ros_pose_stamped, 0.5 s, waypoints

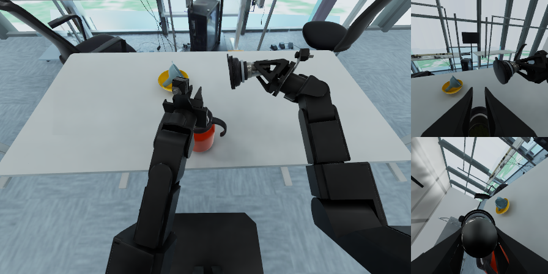R 640 -144 272, 62 79 2, 38 -27 -88, 41. L 535 44 281, 97 -24 -1, -24 -97 0, 22. Base. Camera 221 24 576, 50 -2 -86, -1 -100 1
right_pose: {position: {x: 0.6401, y: -0.1445, z: 0.2717}, orientation: {x: -0.696, y: 0.063, z: -0.391, w: 0.599}}
right_gripper: {position: 0.0414}
left_pose: {position: {x: 0.5353, y: 0.0437, z: 0.2811}, orientation: {x: 0.706, y: -0.087, z: 0.697, w: 0.086}}
left_gripper: {position: 0.0219}
base: {forward: 0.0000, left: 0.0000, turn_left: 0.000}

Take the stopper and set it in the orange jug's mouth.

right_pose: {position: {x: 0.6461, y: -0.0803, z: 0.2823}, orientation: {x: -0.622, y: 0.223, z: -0.387, w: 0.644}}
right_gripper: {position: 0.0000}
left_pose: {position: {x: 0.5600, y: 0.0346, z: 0.2818}, orientation: {x: 0.706, y: -0.068, z: 0.700, w: 0.087}}
left_gripper: {position: 0.0228}
